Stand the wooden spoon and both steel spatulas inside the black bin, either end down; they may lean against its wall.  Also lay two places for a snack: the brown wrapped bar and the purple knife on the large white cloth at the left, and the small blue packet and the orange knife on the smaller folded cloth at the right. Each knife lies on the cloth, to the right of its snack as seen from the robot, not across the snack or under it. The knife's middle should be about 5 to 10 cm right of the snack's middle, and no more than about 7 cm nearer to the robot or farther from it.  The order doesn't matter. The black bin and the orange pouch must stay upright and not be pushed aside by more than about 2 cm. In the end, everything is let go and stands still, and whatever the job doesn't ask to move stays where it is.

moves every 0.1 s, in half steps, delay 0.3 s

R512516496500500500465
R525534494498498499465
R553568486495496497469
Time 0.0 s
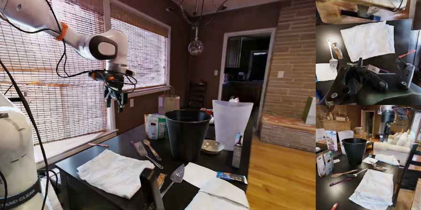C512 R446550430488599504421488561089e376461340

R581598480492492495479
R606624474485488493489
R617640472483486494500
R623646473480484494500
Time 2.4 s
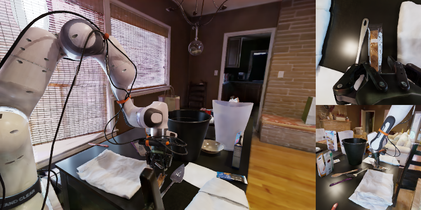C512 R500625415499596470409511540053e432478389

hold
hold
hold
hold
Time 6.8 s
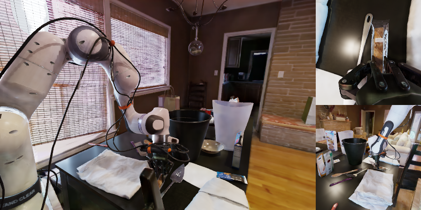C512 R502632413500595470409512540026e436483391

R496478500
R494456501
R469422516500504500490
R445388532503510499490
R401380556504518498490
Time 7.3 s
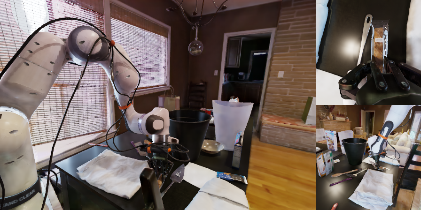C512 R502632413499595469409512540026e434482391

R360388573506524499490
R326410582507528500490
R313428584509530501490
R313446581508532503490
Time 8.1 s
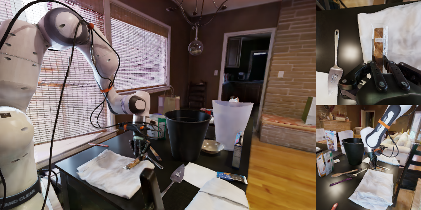C512 R468613433494595468419515557026e416470388

R394552542506520501490
R440570521506514501490
R473578514508510503490
R488566511508508503490
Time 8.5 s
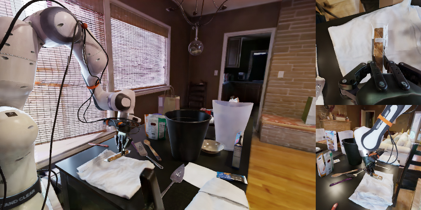C512 R445615443491594468428515567026e411469390

R496550514508506503490
R499526516509506501490
R502508520511504502490
R502500520511504502490
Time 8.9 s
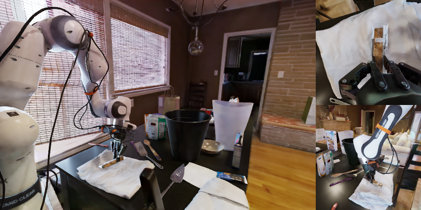C512 R442626442490594468429516569026e413472395

R502500520511504502490
R501500517511504502530
R501500517511504502530
R500500514508502503530
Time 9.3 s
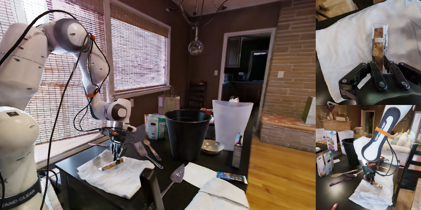C512 R442627442490594468429516569026e413473396

R499498506505500503521
R496498502502498501512
R496498500
R496498500
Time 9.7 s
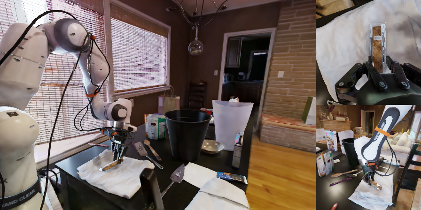C512 R442627445489595472431513571053e414473396

R497498498
R499498497
R500498496
R500498496
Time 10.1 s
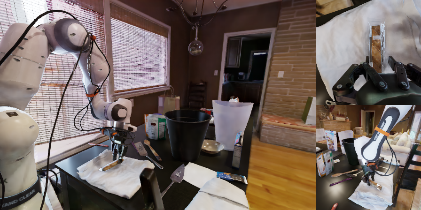C512 R442627445489595472431512571056e414473396

R500498496
hold
hold
hold
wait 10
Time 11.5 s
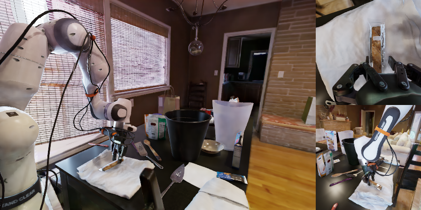C512 R442627445489595472430513571056e413473396

R502478504
R504456509
R515430533500480500500
R523412554497462501500
R533424579494440501500
R538444597492426502500
R540472605488416504524
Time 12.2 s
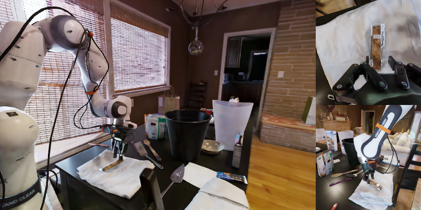C512 R444620448492596472425513565056e412471394

R543492609483412504524
R543510612480412506520
R546518616474412507511
R547522617471414508500
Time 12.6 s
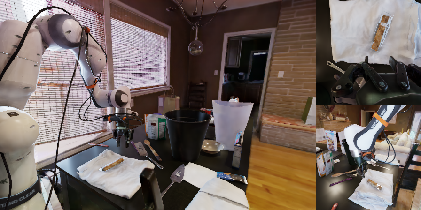C512 R450610460505595470406515531069e411472395

R548524620469414509500
R546524618466418509500
R544524615464420508500
R541530601466432509500
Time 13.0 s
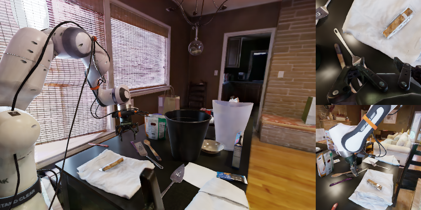C512 R457609475518592465402514485080e413479405

R537536589469442509500
R528546560476460508500
R522554540482474506500
R511546524488486504500
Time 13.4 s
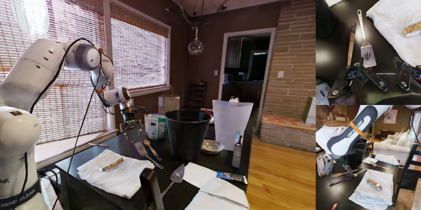C512 R463609486529588462413507452080e415488414

R505532515492492502500
R500520512492496502500
R498512511494498501500
R496512510494498501500
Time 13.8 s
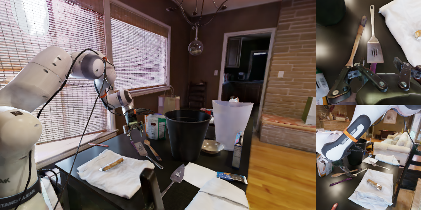C512 R466614491532586460420502440080e417496419

R496514507
R494516506
R494514506
R497508505
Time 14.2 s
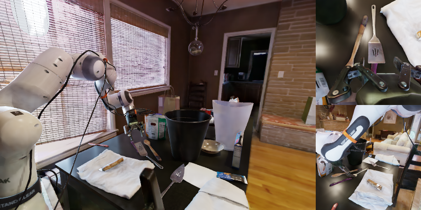C512 R467615492533585459421501439080e417498420

hold
R503496499
R502494497
R500496496
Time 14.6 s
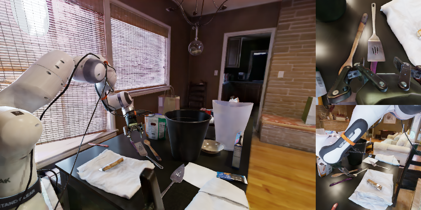C512 R466617493533585458421500438080e417500421

R498498496
R495498497
R495498497
R495498497
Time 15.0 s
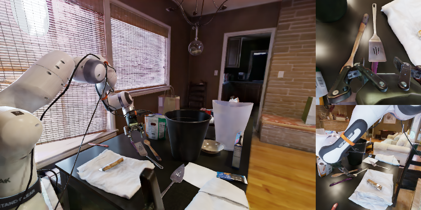C512 R467617493533585458421500438080e417500422

R496498495
R496498495
R498498496
R498498496
R498496496
R498498496
R498498496
hold
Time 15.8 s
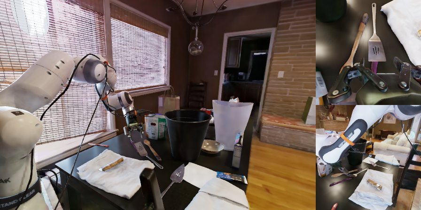C512 R466617493532585458421500439080e417500422

hold
hold
hold
R501502503
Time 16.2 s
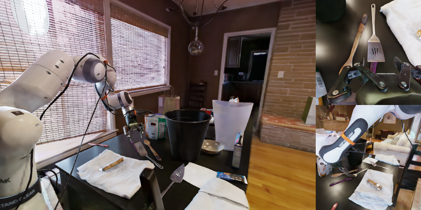C512 R466616492532585458421500439080e416499421

R502502504
R511518497
R520532491
R523552486
R525566483
R519564488
R515558495
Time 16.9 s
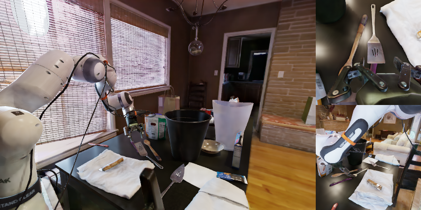C512 R467617491532585458421500439080e417500421

R511540502503500499492
R509526508501500498492
R508516510501500498495
R508514510
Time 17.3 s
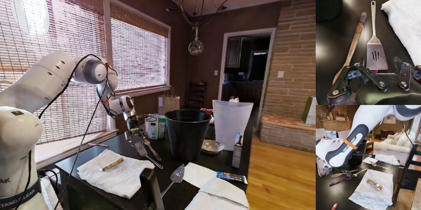C512 R469625488532585457421499439077e418501422

R508512510
R508512510
R510512511
R510512511
R506508509
R503504507
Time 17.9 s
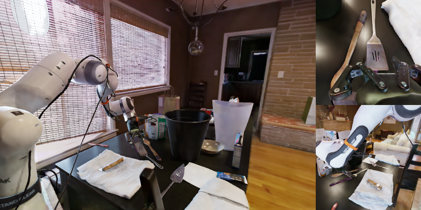C512 R469626488531585457421498439072e418502422

R500500504501500498460
R499498502501500498460
R497498501500500500460
R498498499500500500460
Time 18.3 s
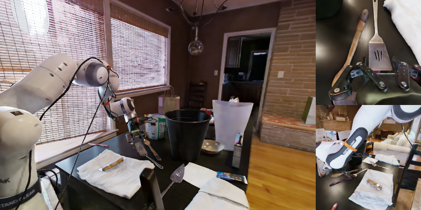C512 R470627489532585458421499439070e419504423

R499498497500500500460
R499498497500500500460
R499498497500500500460
hold
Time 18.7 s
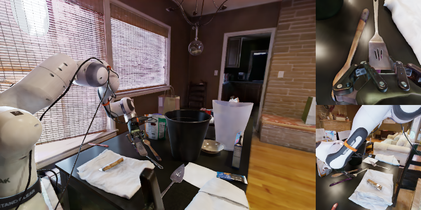C512 R470627489533585458421500439055e419504423

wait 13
R501476498
R502454501501502498490
R508406505503508492490
R513366506503512483490
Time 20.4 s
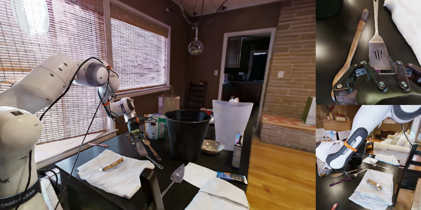C512 R470627489533585458421500439055e419503422

R522330509504522472490
R529312511505528461490
R536306518508532453490
R542308526508532449490
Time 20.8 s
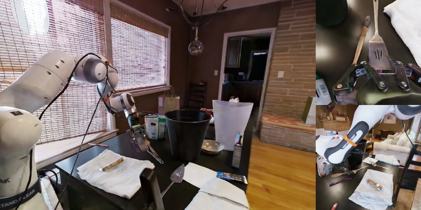C512 R472616491535585460419506442055e417499420

R551316532512532446490
R558322536515532446490
R572328540519532446490
R580332543522532446490
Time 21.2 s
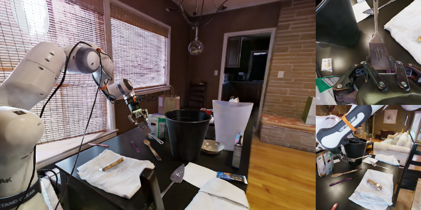C512 R479584494548578459415530458055e412490416

R595342548528530447490
R605352551533528447490
R622372555542526448490
R635388556546526449490
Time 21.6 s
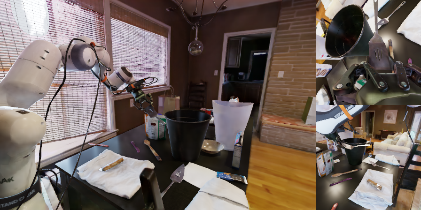C512 R489562498560570461420554474055e409489416

R648414554556526452490
R657434551562526454490
R654462530569528461490
R647482514571530466490
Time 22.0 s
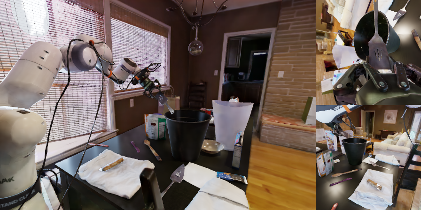C512 R509540504572561467436577503055e412491417

R627508490574532476490
R610524474575534481490
R593544457576536488490
R579558441577538494490
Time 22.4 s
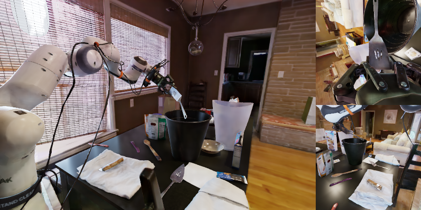C512 R533536504578558478454578542055e419493416

R566564428577540501490
R559566421578542507490
R558568418577542508490
R560568419576542510490
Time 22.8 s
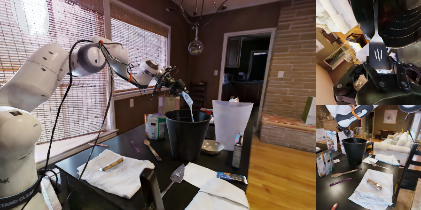C512 R548542497579559485469561573055e425492412

R556576429569538510490
R551584440562536510490
R532582464544526509490
R518578486529518506490
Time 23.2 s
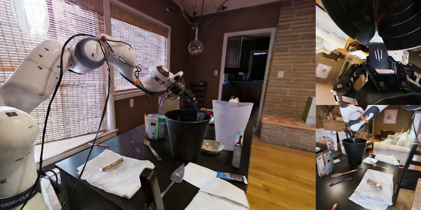C512 R560552484576565493487526596055e429489406

R508564505515508502490
R504552517509504501490
R504532519
R504516519
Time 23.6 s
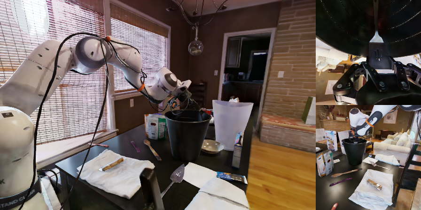C512 R566564475572569498500503600055e433489403

R506504518
R506500518
R504500517
R504500517
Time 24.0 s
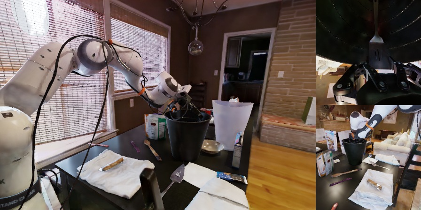C512 R566569476572570499502499600055e434491404

R505500515
R506500513
R508502510
R507502504
R506500501
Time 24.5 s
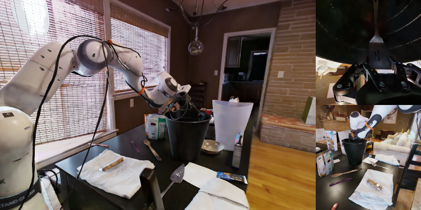C512 R565569477572570500502499600055e434491404

hold
hold
R498498496
R498500496
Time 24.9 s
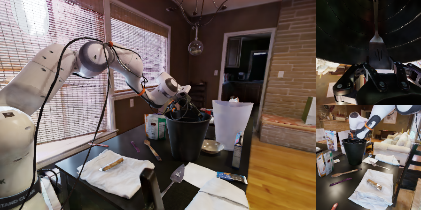C512 R566570478572569500501499600055e434493405

R499500494
R498500496
R498500496
R498500496
R498500496
R498500496
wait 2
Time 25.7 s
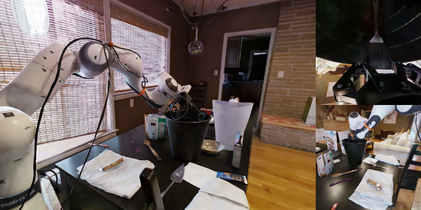C512 R567569478572569499501500600055e434493405

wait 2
R498500499500500500517
R497500501500500500517
R497500501500500500517
R497500501500500500510
hold
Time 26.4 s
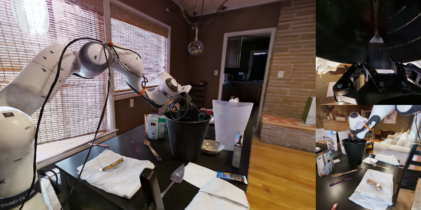C512 R567569478572569499501500600061e434493405

hold
hold
hold
hold
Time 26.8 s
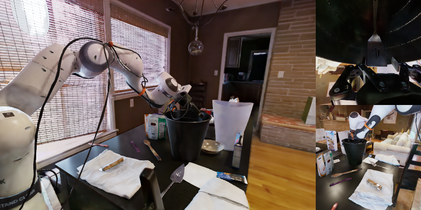C512 R567569478572569499501500600072e434492405

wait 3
R484484499
R469468500
R431442504501504503500
R396424508500508504500
R357426517499516509500
R330438523500522512500
R318454528501526513478
R317468529501530513478
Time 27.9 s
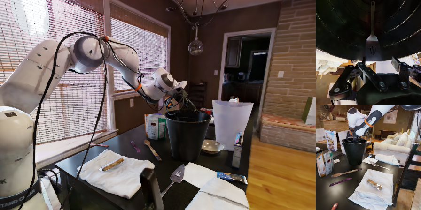C512 R556561481571571497504500600072e427486404

R321488530503532514482
R326504533505536515492
R343544536508538514500
R360578540509540513500
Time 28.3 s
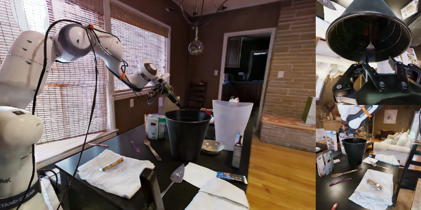C512 R527554487565575487517502599049e415478402

R390618537508540510500
R414646536509540508500
R437668534508540505500
R449678532510540504500
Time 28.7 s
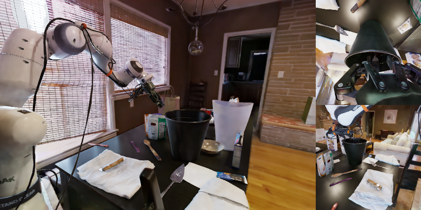C512 R502561492555580478534502594049e409478405

R460680534511540502500
R465680542511538502500
R474674557510536499500
R478670569510534499500
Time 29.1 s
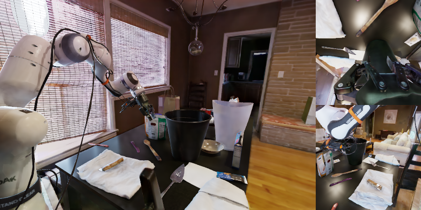C512 R490587493547583470551502586049e408486414

R492650570508528498500
R499634566506524499500
R510602551504518498500
R518576539504514498500
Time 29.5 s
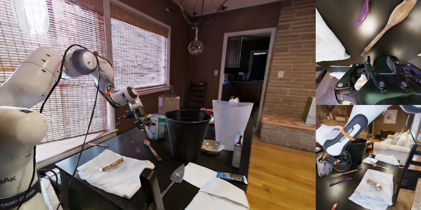C512 R484608497541584465563502578049e409497422

R520546529504510498500
R518526523504508498500
R515514521506506499500
R512508519506506499500
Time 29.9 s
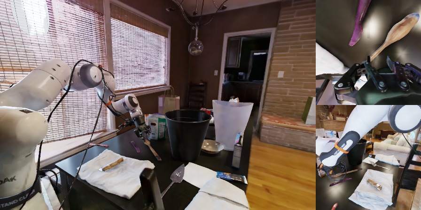C512 R483623501539584462568502574049e410510429

R510510518504506500500
R509512515504506500500
R510512514
R508510510
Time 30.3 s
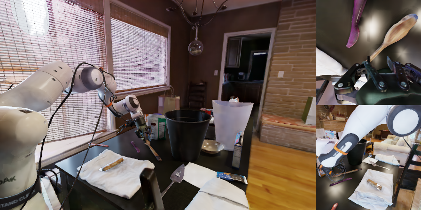C512 R484624502538584462569501573049e411513430

R504506505
hold
hold
R498496499
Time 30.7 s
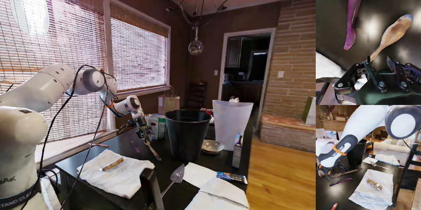C512 R485625504537585463570500571049e412515430

R498496499
R497498498
R498498496
R498498496
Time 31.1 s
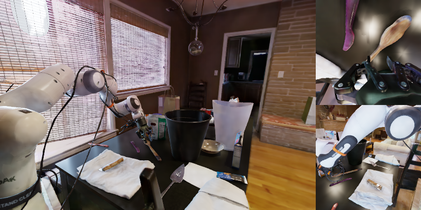C512 R485626504537585463570500571049e412516430

R498498496
R498498496
R498498496
R498498496
R498498496
R498498496
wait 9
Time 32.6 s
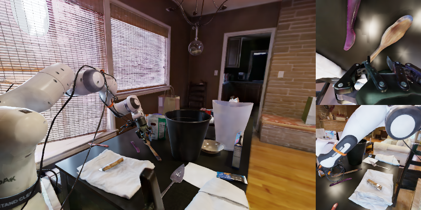C512 R485625504537585463570500571049e412516430

hold
R512518496
R521534489
R523546486
R525554490
R521548497
R517540503
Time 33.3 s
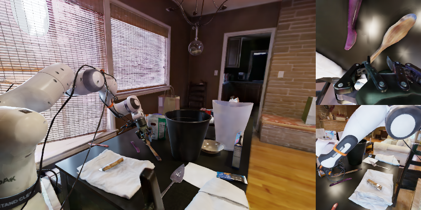C512 R485626502537585462570501571049e412516430

R514530508
R513524513
R513520513
R513518513
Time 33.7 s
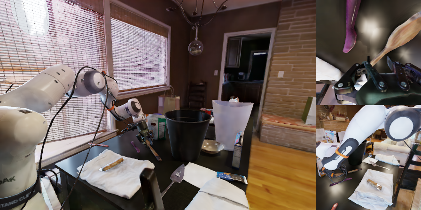C512 R486631500537585461570502571049e413517430

R513518513
R513518513
R513518513
R513516513
R510510511
